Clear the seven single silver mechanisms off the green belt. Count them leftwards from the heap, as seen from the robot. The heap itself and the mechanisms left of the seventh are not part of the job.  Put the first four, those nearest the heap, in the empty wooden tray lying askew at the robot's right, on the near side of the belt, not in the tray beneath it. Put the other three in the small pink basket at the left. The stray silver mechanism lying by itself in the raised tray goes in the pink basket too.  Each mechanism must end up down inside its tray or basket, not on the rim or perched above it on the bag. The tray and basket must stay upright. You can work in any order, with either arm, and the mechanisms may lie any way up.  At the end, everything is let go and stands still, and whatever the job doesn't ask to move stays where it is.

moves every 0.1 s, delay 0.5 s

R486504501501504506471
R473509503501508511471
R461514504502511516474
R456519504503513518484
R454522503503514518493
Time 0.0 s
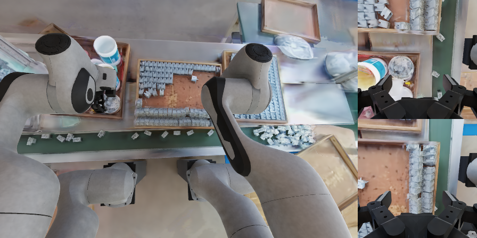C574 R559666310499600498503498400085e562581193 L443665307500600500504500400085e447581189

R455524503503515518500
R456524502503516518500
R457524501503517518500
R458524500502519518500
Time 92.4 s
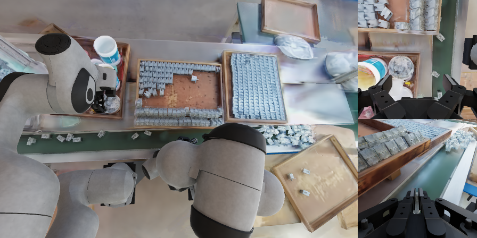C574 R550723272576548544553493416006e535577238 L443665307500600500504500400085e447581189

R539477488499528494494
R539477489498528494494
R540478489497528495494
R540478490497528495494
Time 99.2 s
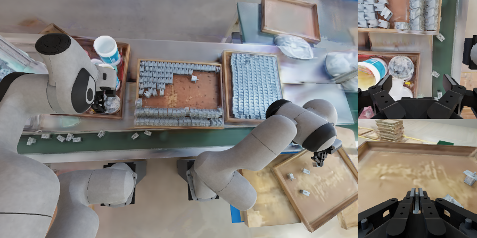C574 R740728239539550423412496453006e620628278 L443665307500600500504500400085e447581189

R509507506502500497513
R509507506502500497500
R509507507501499497500
R508506505
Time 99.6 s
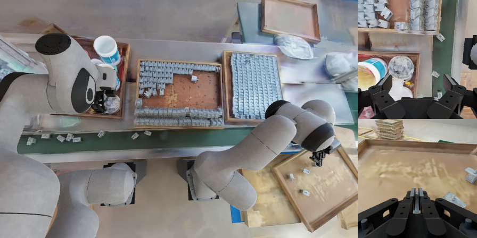C574 R741730239539550423412497453006e621629278 L443665307500600500504500400085e447581189

R506505503
R504502501
R502500500
R501498499
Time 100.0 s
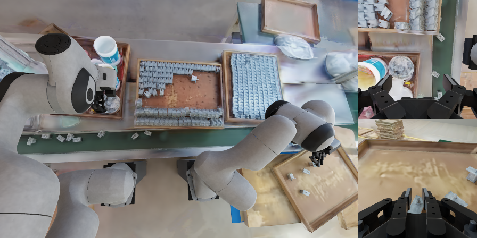C574 R741731240539551423412498453020e621630278 L443665307500600500504500400085e447581189

R500497499
R499482499
R498467500
R497450501500500501538
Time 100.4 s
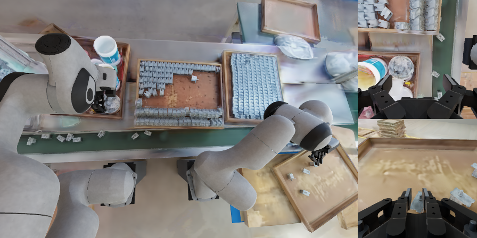C574 R743733241541550424412500453020e622633279 L443665307500600500504500400085e447581189

R494437502501501502538
R489449501501501503535
R484467499501501504526
R481485497500501505518
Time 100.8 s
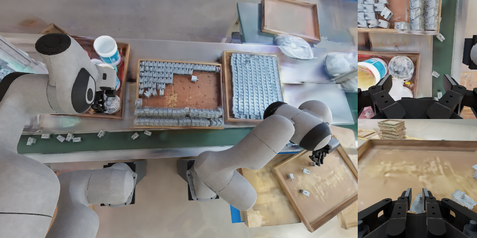C574 R744731240541549424412500453020e622632279 L443665307500600500504500400085e447581189

R481496496499501505509
R483500496498501505500
R485499497498501505500
R488497499499501504500
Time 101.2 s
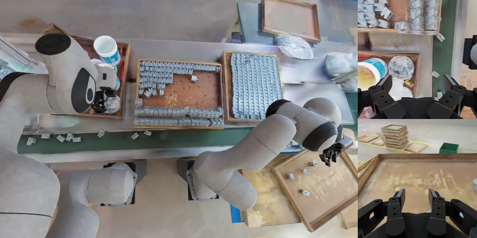C574 R748717242544549424412504452045e620626278 L443665307500600500504500400085e447581189

R492495500
R495495501
R498497500
hold
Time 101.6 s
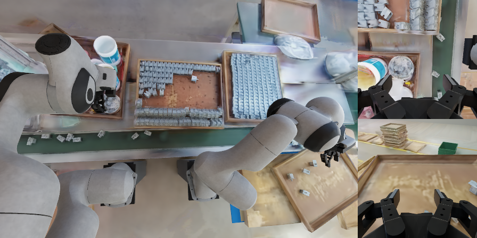C574 R746716241542550424412502453058e619623278 L443665307500600500504500400085e447581189

R501502499
R502503499
R502503499
R503502499
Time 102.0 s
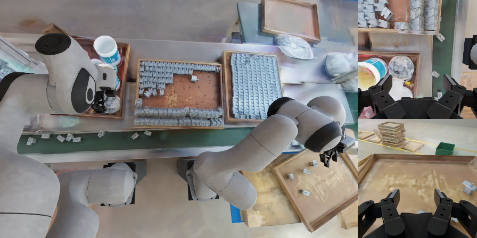C574 R743715241540550424412500453058e618621278 L443665307500600500504500400085e447581189

R503501499
R503501500
R503500501
R503501501
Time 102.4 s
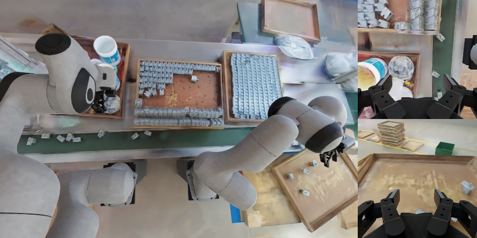C574 R742714241540551424412499453058e617620277 L443665307500600500504500400085e447581189

R503500501
R503500501 L501500503500502500500e499498503
R503500501 L505498512500507502500e498494512
R503501501 L512497527501514504500e496489526
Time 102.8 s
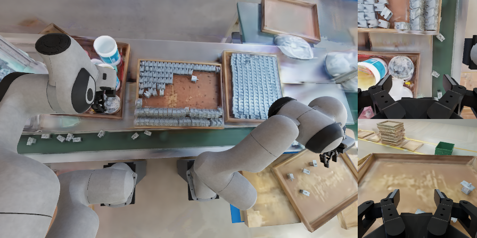C574 R742714241540551424412499453058e617620277 L443665307500600500504500400085e447580190

R502501500 L522496545501523506500e494482545
R502502500 L534499563501532509500e494477566
L548504577500539511500e497475586
L565512588499546512500e503478602
L583522594499551512500e512484614
L601532594498555511500e523494621
L576529570498539508500e521499593
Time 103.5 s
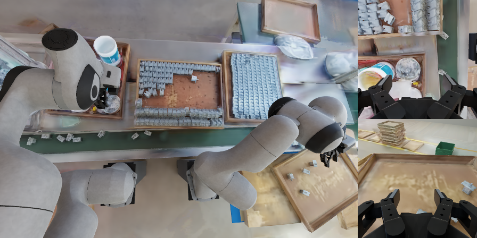C574 R743714241540551424412499453058e617621277 L446663314497600503490503401085e446579194

L586536565498540508500e528509592
L597542560499545507500e535518589
L618550556500551507500e544527590
L593541541499538505500e536524570
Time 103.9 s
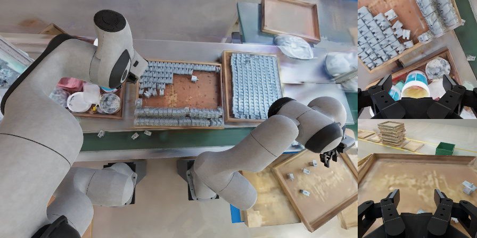C574 R743715241540550424412499453058e618621277 L466665336489599510446502416085e446573216

L598549533499537505500e541531567
L598552526500538504500e544537561
L603555520501539503500e546541556
L600555512500536503500e546543550
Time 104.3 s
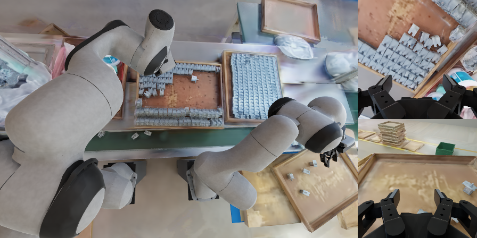C574 R743715241540550424412499453058e618621277 L493674353487598515415497448085e453574240

L584549507500529502500e540539540
L558536508500521502500e529531529
L531521511501512501500e517521519
L513509512501506501500
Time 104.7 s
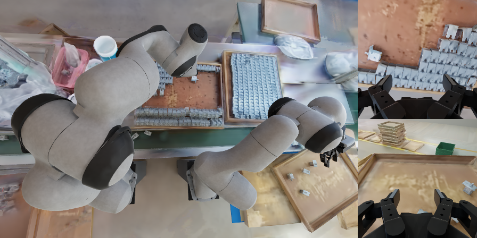C574 R743715241540550424412500453058e618621277 L523688359491598519401493485085e464582258

L505502511502503500500
L503500509
L502502507
L502503506
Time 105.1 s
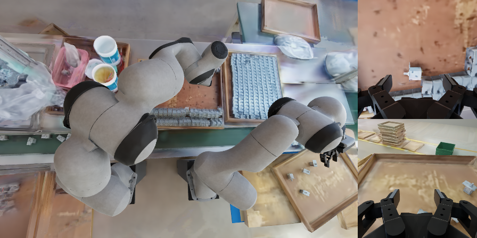C574 R743715241540550424412500453058e618621277 L547701358495598520401492513085e474591268

L501504505
L502504504
L501503502
L501501501
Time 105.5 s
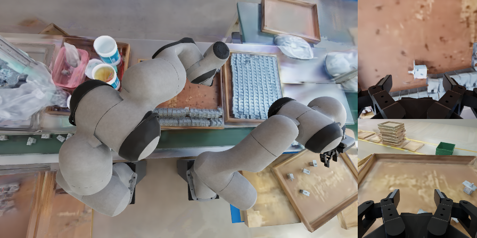C574 R743715241540550424412500453058e618621277 L549702360495598521402492516085e476593270

hold
hold
hold
hold
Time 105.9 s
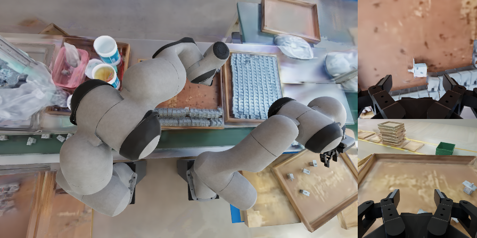C574 R743715241540550424412500453058e618621277 L549703361495597522402491517085e476593270

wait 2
L499508501499499500475
L498515503499498500475
L498521505499498500479
L498521506500498500488
L499519507
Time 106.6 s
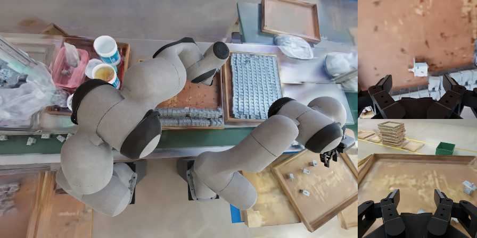C574 R743715241540550424412500453058e618621277 L549703362495597522402491517085e476594271

L500515506
L501512506
L501510506
L501507505
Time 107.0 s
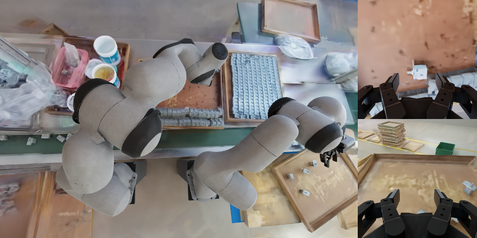C574 R743715241540550424412500453058e618621277 L548706362495598521402491517061e477595272

L501508505
L501509505
L501507504
L501505503
